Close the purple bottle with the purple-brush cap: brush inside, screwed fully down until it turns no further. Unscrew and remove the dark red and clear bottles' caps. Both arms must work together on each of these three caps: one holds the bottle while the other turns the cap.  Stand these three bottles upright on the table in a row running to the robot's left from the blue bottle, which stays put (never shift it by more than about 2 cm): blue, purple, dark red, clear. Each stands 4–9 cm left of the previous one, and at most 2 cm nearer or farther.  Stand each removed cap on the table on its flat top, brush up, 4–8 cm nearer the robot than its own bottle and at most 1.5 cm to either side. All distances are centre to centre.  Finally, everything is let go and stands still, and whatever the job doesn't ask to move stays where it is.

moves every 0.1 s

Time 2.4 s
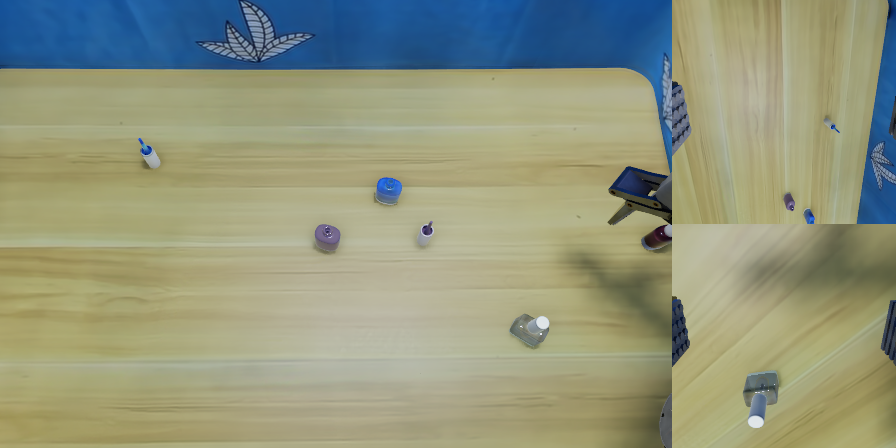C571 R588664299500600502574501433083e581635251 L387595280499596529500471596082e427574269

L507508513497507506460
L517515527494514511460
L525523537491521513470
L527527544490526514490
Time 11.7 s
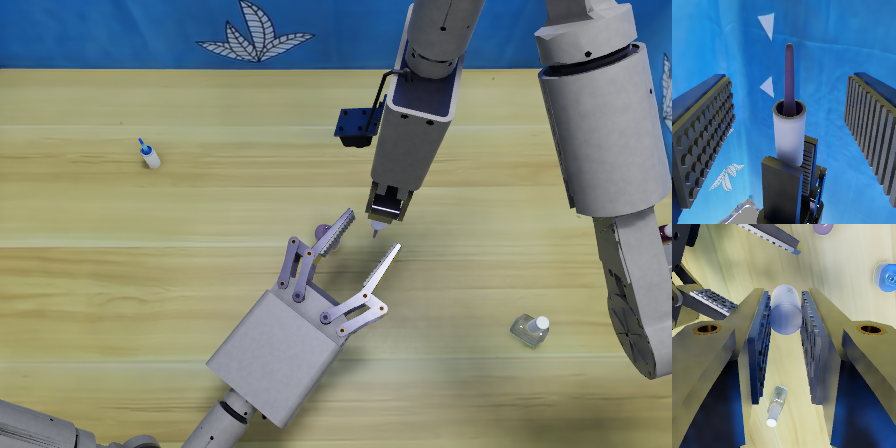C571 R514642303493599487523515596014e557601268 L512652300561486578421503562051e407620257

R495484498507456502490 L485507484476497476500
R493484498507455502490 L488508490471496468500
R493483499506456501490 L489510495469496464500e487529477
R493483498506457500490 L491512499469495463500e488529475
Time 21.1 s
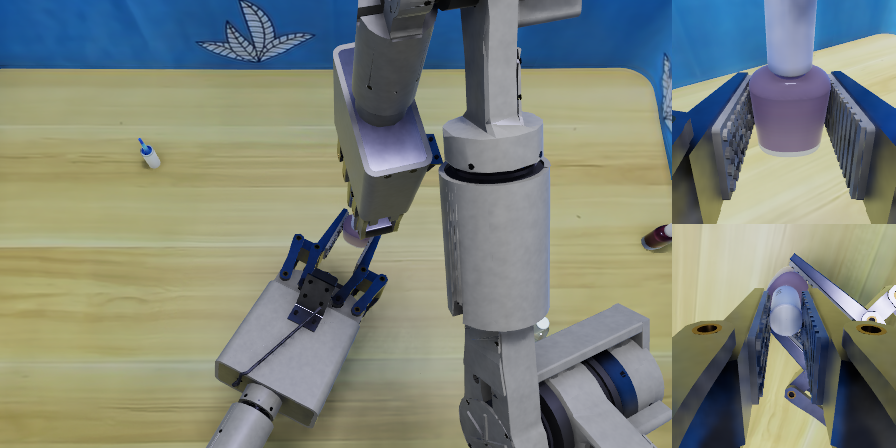C571 R509642301500600501513501401014e532607252 L509656302542533585590501455031e402638242

R500500500500555500490
R500500500500555500490
R499500499500554500490
R500500500500531500490
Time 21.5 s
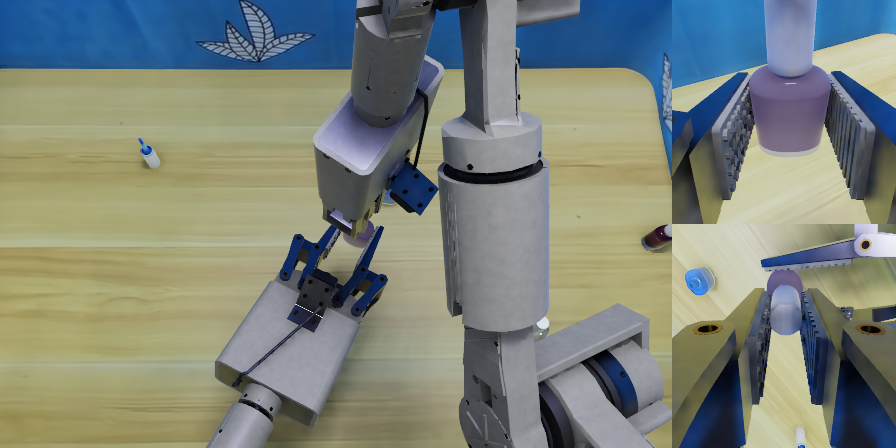C571 R509642301500600500441500419014e532607252 L509656302542533585590501455031e402638242

R500500500500506500490
hold
hold
R500500500500501500522
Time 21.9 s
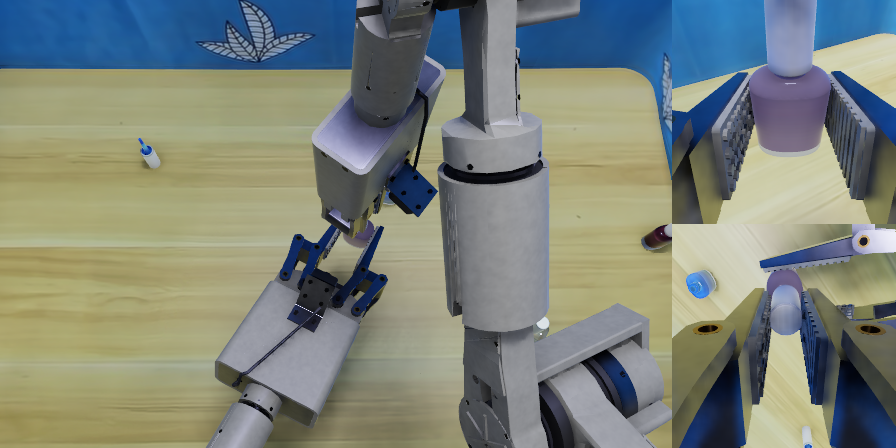C571 R509642301500600500439500421015e532607252 L509656302542533585590500455031e402638242

R500499500500501500522
R500493500500500500520
R500487500500500500507e513493513
R500484500e516491516
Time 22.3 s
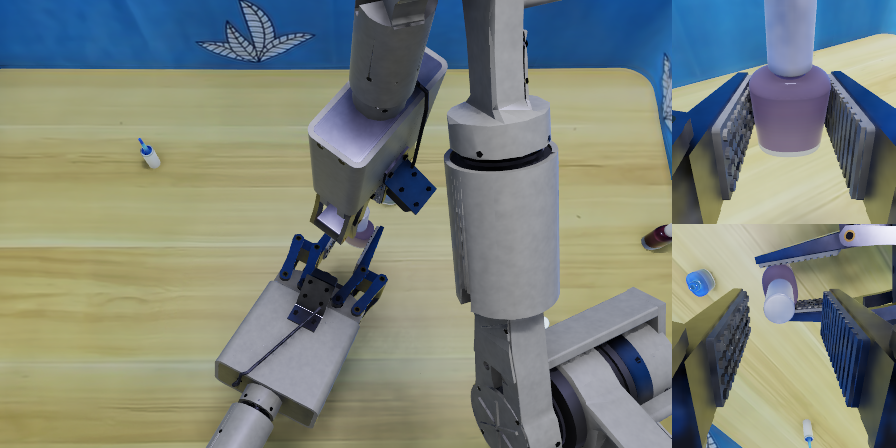C571 R508638300500600500438500422034e534605254 L509656302542533585590500456031e402638242

R504483502
R501490501
R500497501
hold
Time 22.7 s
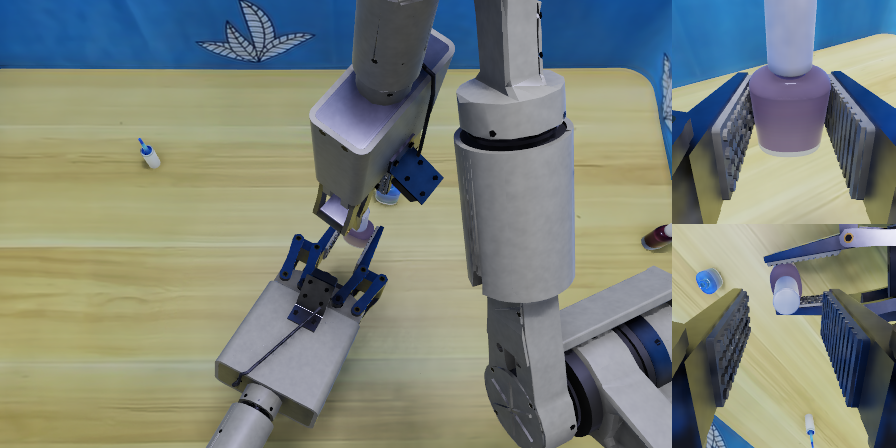C571 R509635301500600501438501422034e536603257 L509656302542533585590500456031e402638242

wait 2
R500500501501499500500e501500501
R500499505502497499500e503500502
R501498509504495497500e506498504
R502496513507493496500e510498507
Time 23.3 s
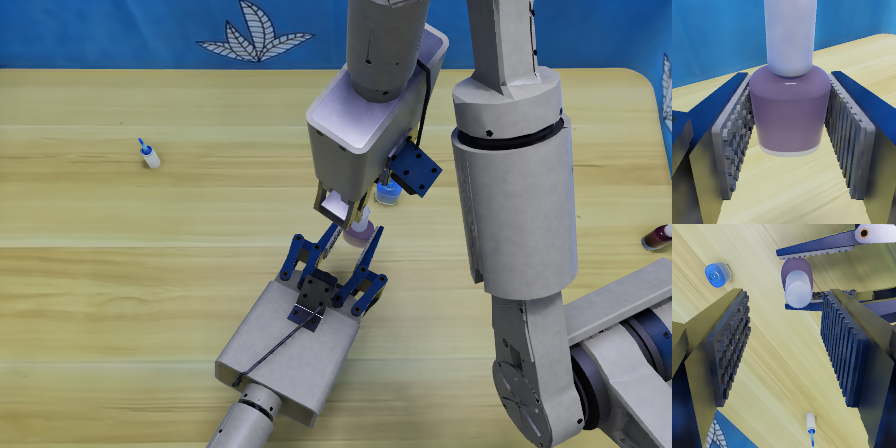C571 R509635303502600504441504419034e537602258 L509656302542533585590500456031e402638242

R502496516509491495500e513498509
R503496519509489494500e516496510
R504497520510487492500e519494512
R505500520510486491500e522494513
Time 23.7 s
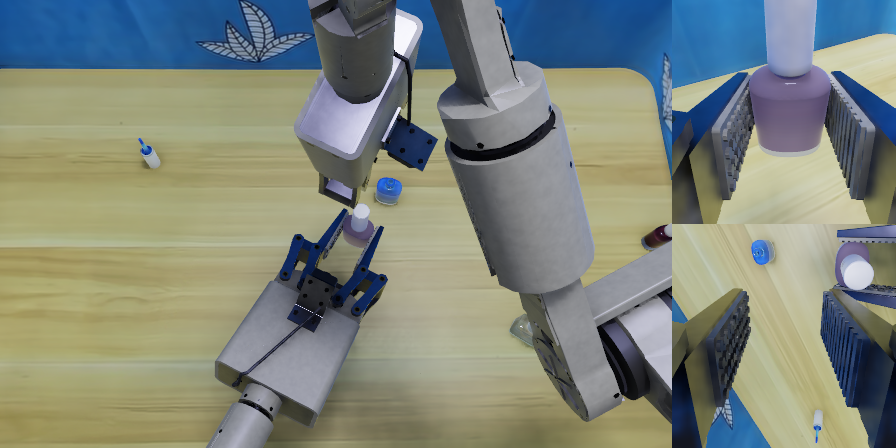C571 R509633311510597520459522412034e545601263 L509656302542533585590500456031e402638242

R508503519509485489500e524493513
R512506518508485488500e526491514
R515511516506485487500e529489514
R521516514504485485500e531488514
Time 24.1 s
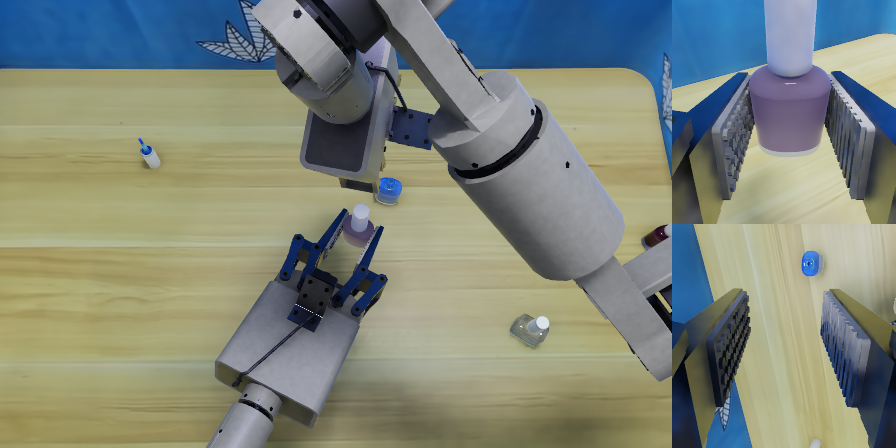C571 R514637318520592534485537408034e556597268 L509656302542533585590500456031e402638242

R528520512503486485500e532487513
R535524509501487484500e535486512
R544528506498488483500e535485511
R552529504496491484500e535484509
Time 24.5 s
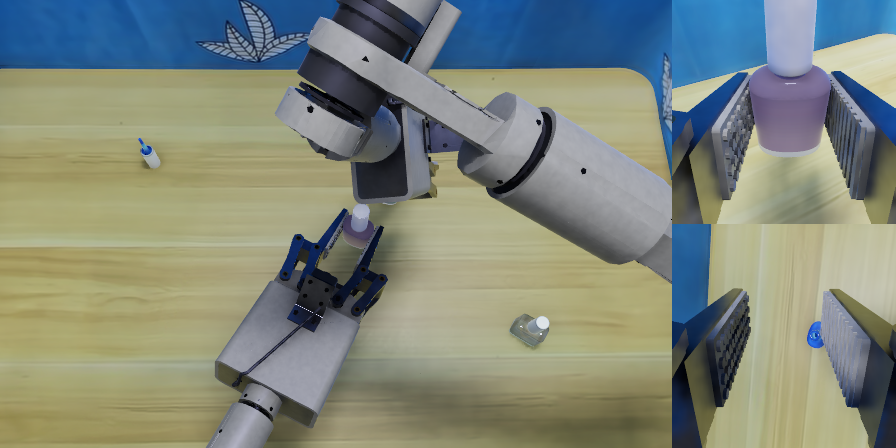C571 R528648321534586538511537408034e570591273 L509656302542533585590500456031e402638242

R559530501495493484500e535483508
R565529498493495484500e534481506
R569526495492497485500e533481504
R572522493492499486500e532482503
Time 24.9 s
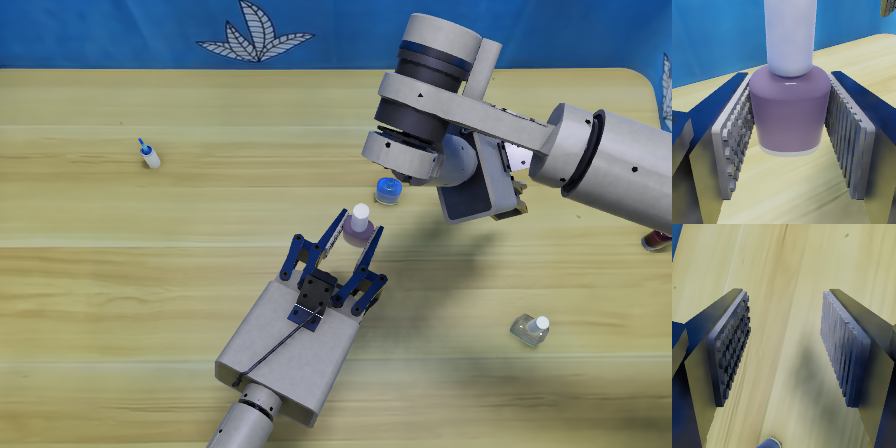C571 R551659320548581533524525406034e582584276 L509656302542533585590500456031e402638242

R573520490492501488500e531482501
R571516487492503489500e528483500
R567511486493503490500e524484499
R560508486494504491500e521486499
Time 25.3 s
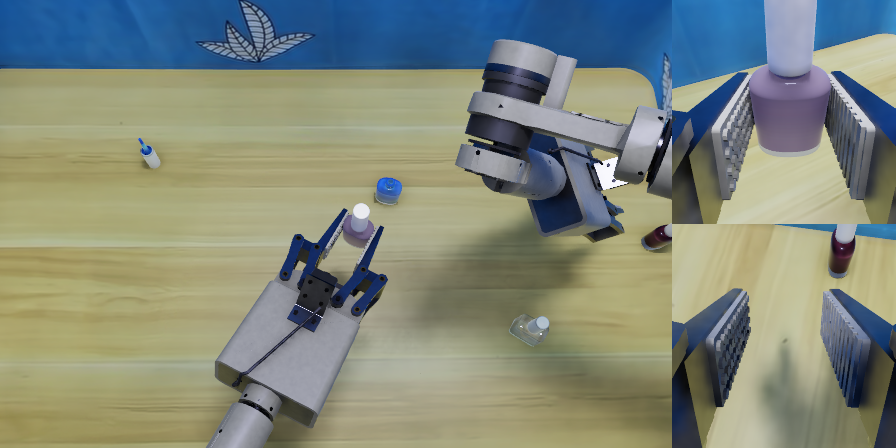C571 R584667315563575522524508403034e595577276 L509656302542533585590500456031e402638242

R552505486494504493500e518488498
R541504487495503495500e515490498
R531502490497503496500e510493499
R518501494498502497500e505496499
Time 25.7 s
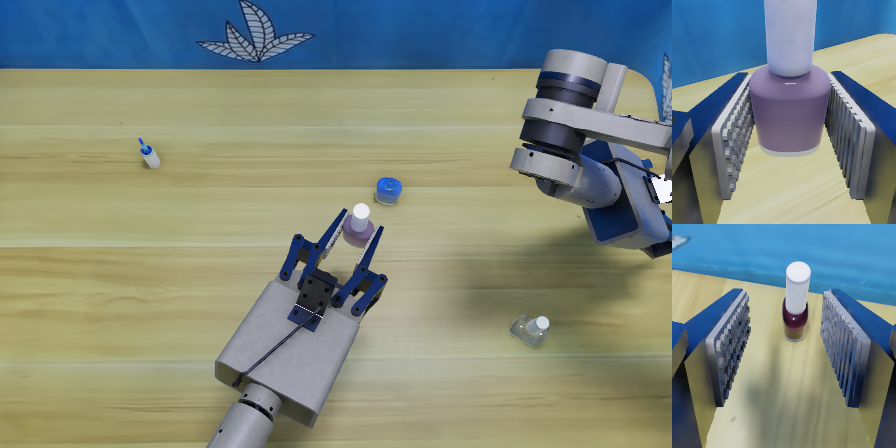C571 R599668310569571514519501402034e600573275 L509656302542533585590500456031e402638242

R507500498e502499500
hold
hold
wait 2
R512511499 L497510508
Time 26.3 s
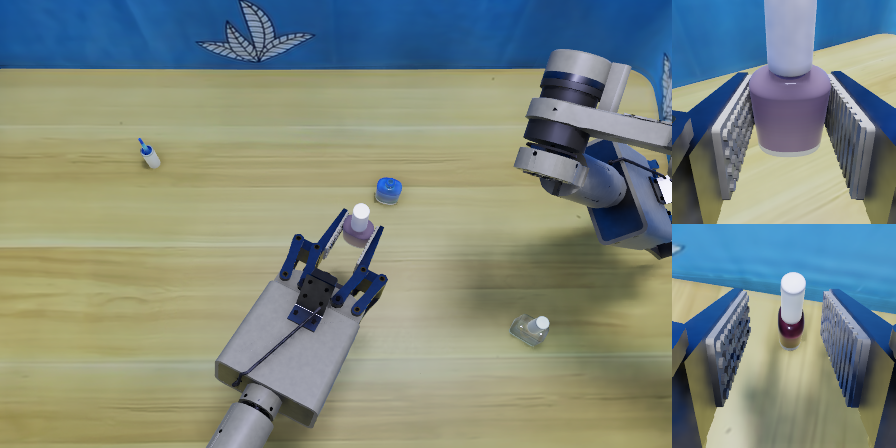C571 R601669310569571514519500402034e601573275 L509656303542532585589500455031e402638242

R524522499 L495521515500501500490
R524521499 L491531526500502501490
R517516501 L489537533
R508508501 L489537540500501501490
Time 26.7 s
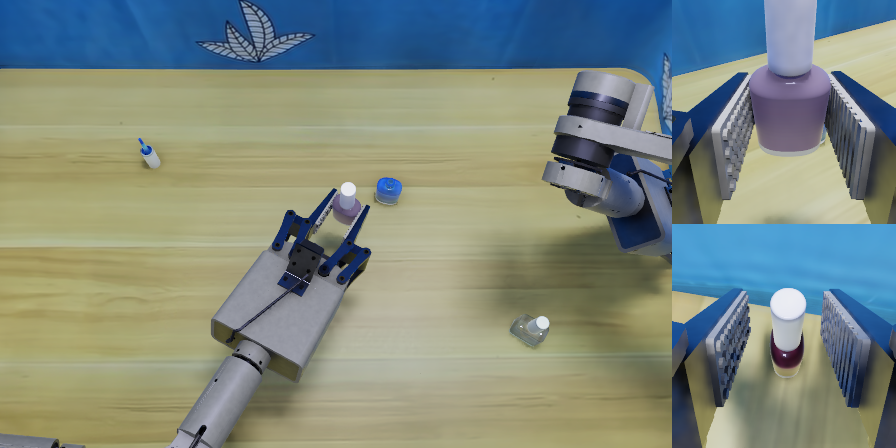C571 R608676311569571514519500402034e605576274 L506667313544532584589500454031e397637244

R502502499 L493536543500503500490e492492510
L495535538e499493507
L497534531501502501490
L501528514
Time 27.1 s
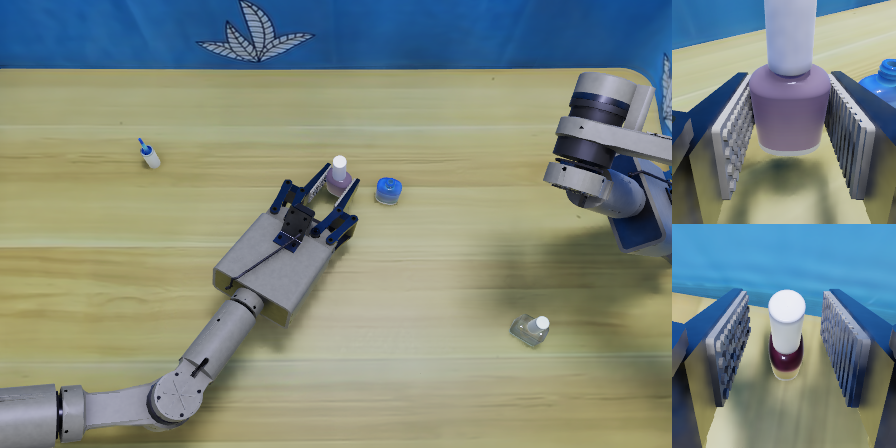C571 R609677311569571514519500402034e605577274 L504684329547533582587500450031e396635246

L499523505
L501518499
L500514499
L500507500
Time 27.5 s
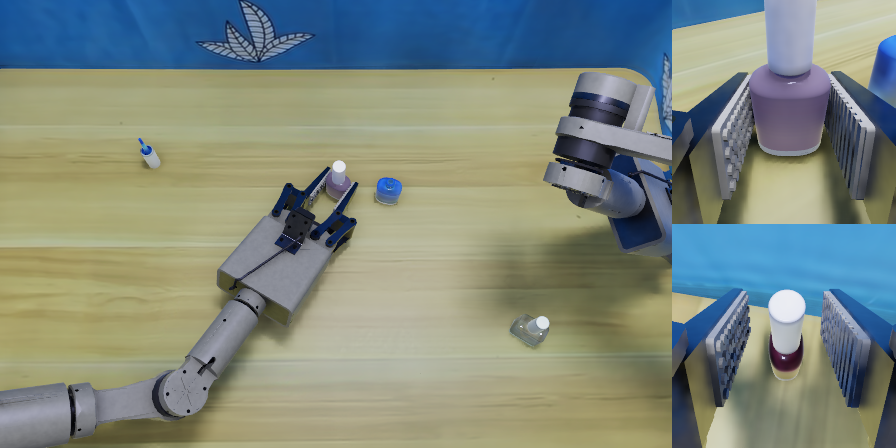C571 R609677311569571514519500402034e605577274 L504690329547532582586500450031e399637244

hold
hold
hold
R500500500500500500473
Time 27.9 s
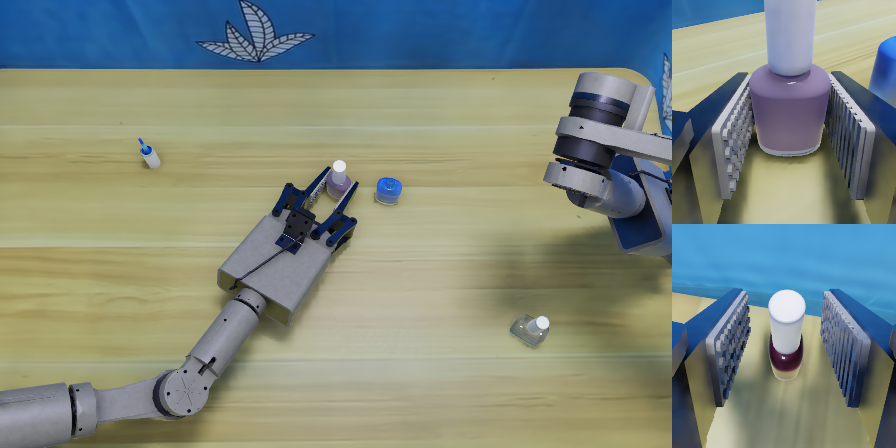C571 R609677311569571514519500402031e605577274 L505690329547532582587500450031e399637244

R500500500500500500473
R500500500500500500481
R500500500500500500494
R500495500500500500494
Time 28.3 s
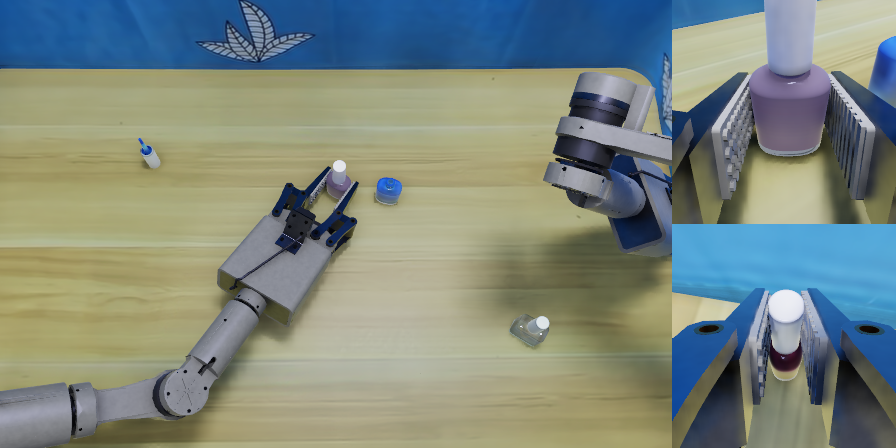C571 R609677311569571514519500402014e605577274 L505690329547532582587500450031e399637244

R500489500500500500494
R501486500
R500487500
R500492501
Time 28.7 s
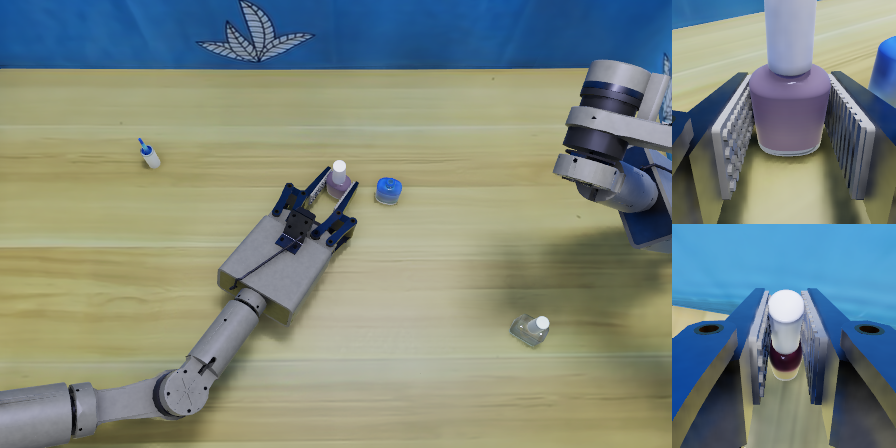C571 R609672310570570513519500402014e606573274 L505690329547532582587500450031e399637244

R500498501
hold
hold
R474501503500493501490e484497504
R421501508500478501490e446491510
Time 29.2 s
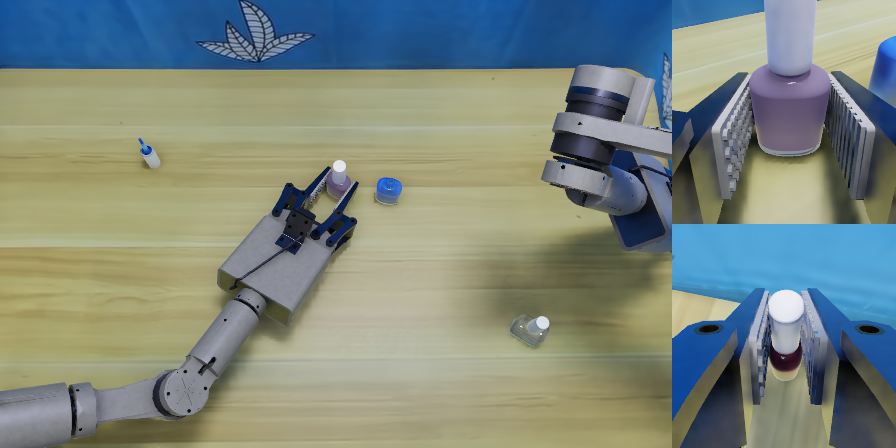C571 R601672311568571519527500404014e601572275 L505690329547532582587500450031e399637244

R384497507500467500490e417485510
R404495501501472499490e428485504
R458496499501488499490e467492500
R493498501
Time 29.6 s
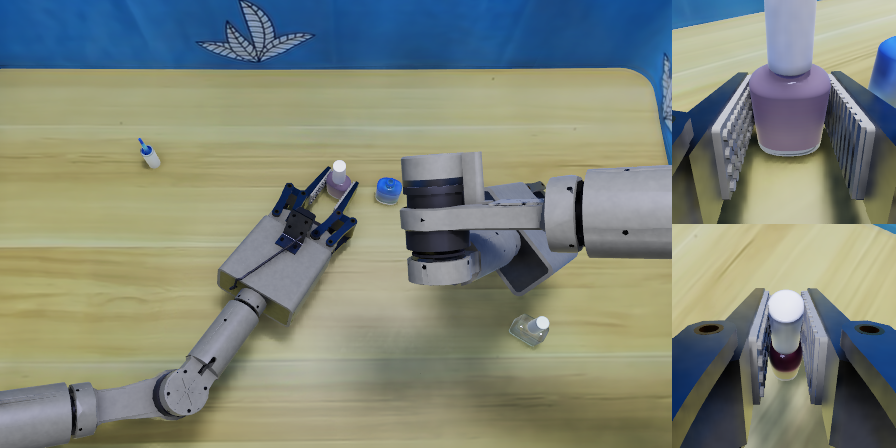C571 R571671311559571538554500416014e579568277 L505690329547532582587500450031e399637244

R501500501
hold
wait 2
R500508500
R500516500
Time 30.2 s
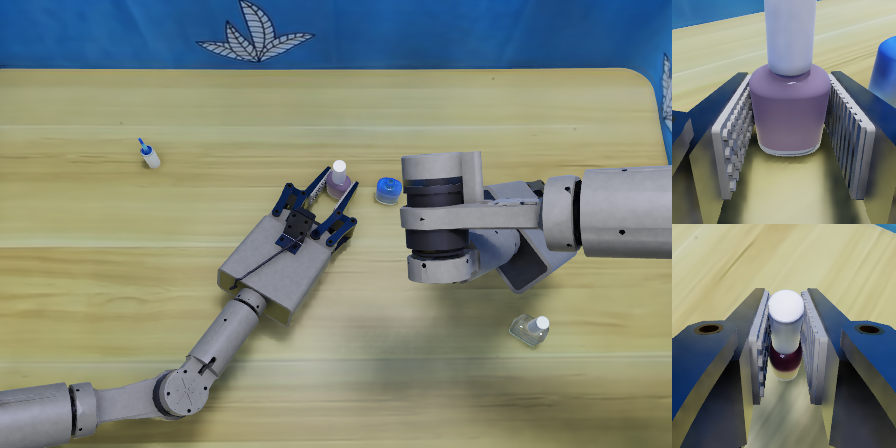C571 R571672312560571539554501416014e578569277 L505690329547532582587500450031e399637244

R500515499
R500510499
R500507499
R500505499
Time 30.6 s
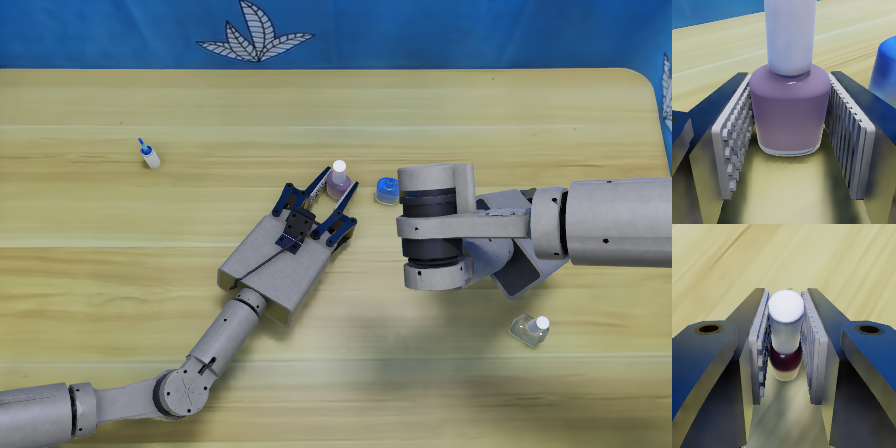C571 R571676312560571538554500416014e578572277 L505690329547532582587500450031e399637244

R500502500
hold
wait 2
R500500500500500500523
R500500500500500500523
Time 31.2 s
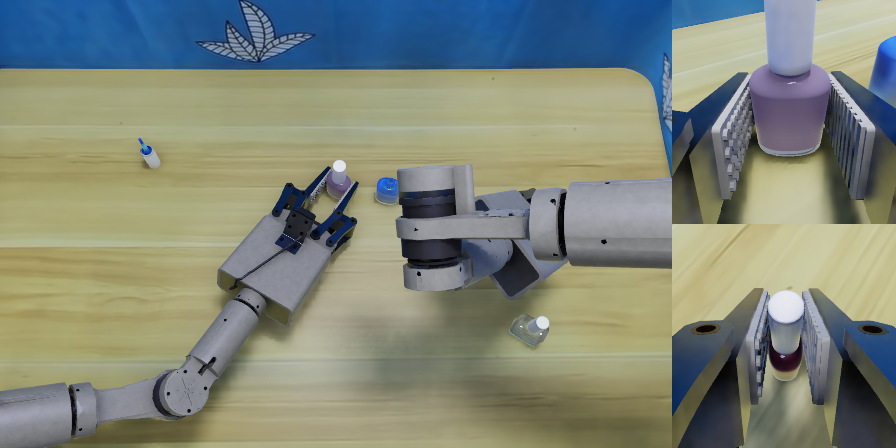C571 R571677312560571538554500416022e577572277 L505690329547532582587500450031e399637244

R494493496500500500521
R488487492500500500506
R485484492
R485483492
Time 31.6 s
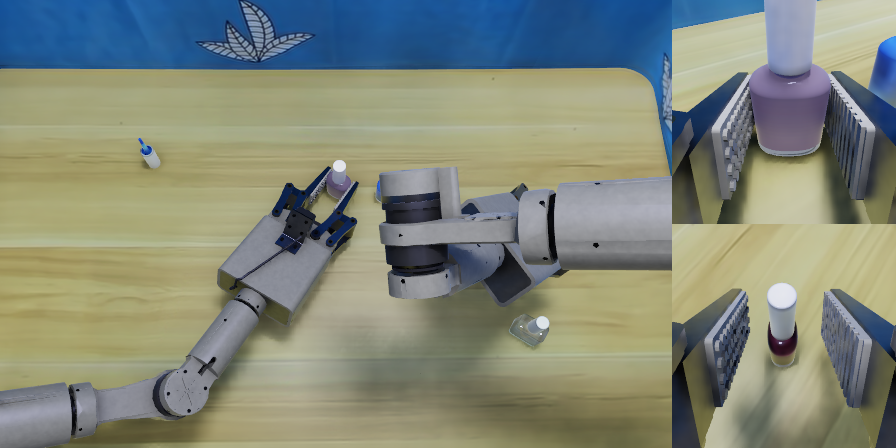C571 R568673309560570538554500416035e575570276 L505690329547532582587500450031e399637244

R491490496
R497497499
hold
hold
R499501499e501501500
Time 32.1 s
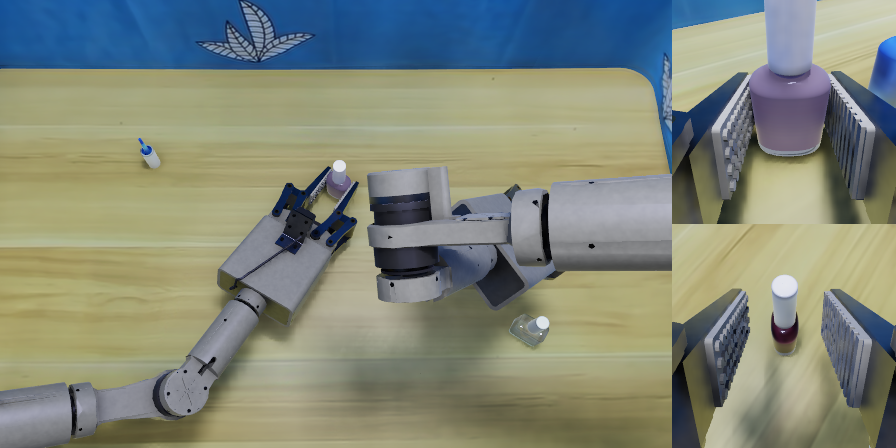C571 R565670308560570538554500416035e574569276 L505690329547532582587500450031e399637244

R495504496499501503500e504504500
R491507491497503506500e508508501
R488509488497505507500e511512501
R485511486496507509500e512517500
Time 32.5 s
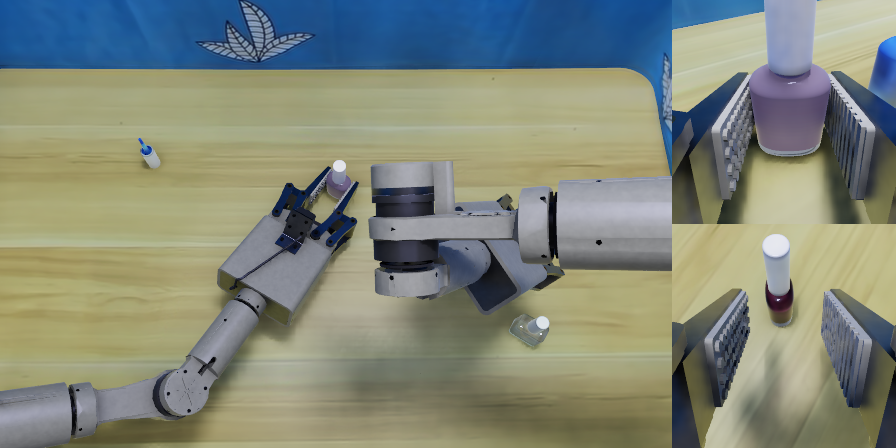C571 R562672305556575534550501414035e577572276 L505690329547532582587500450031e399637244

R483511484495509511500e516520500
R482509485496511512500e518522499
R482507486496512513500e520524498
R483504489496513514500e523525496
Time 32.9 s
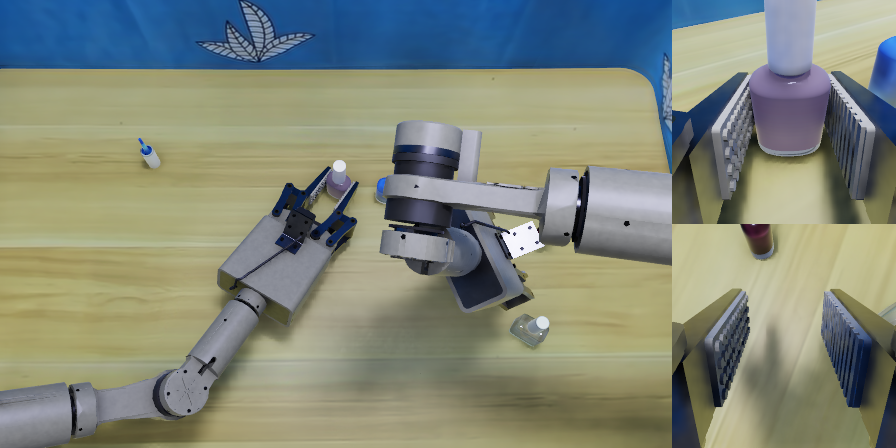C571 R553676298544588519534503406035e585582276 L505690329547532582587500450031e399637244

R486501493496515514500e524526495
R490499497496517514500e525526494
R494496502497518514500e526525492
R500493507498518514500e527524491
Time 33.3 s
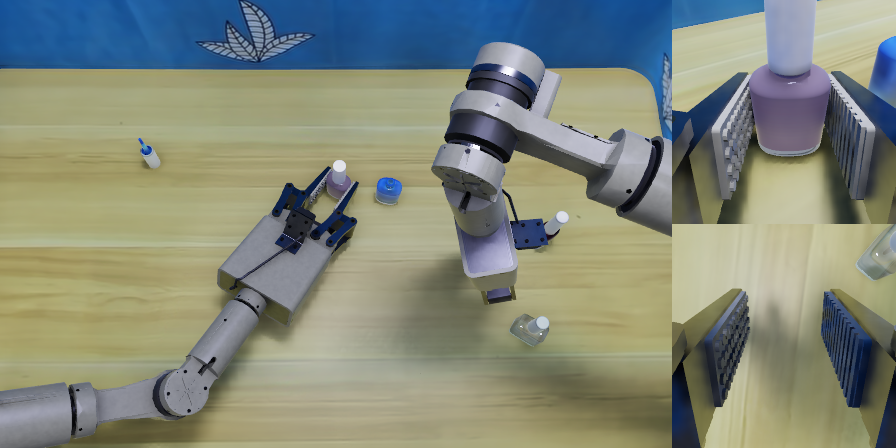C571 R549675298528596506509503400035e595592274 L505690329547532582587500450031e399637244

R506491510499518513500e527523490
R513490512500519511500e526521489
R517490514500519510500e524519489
R521489515500518508500e522515489
